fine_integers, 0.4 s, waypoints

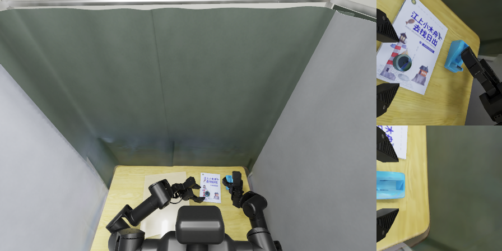R 466 -262 77, 74 -5 -67, -5 -100 1, 75. L 368 -49 75, 24 -66 -71, -94 -35 0, 66. Camera -64 20 1174, 69 2 -72, 1 -100 -1
46566,-26166,7746,28418,-738,12686,7508,36821,-4893,7535,20987,-14576,8677,6611

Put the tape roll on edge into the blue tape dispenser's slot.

46559,-26176,7709,28411,-744,12676,7628,37124,-5596,7005,20966,-14577,8688,6046
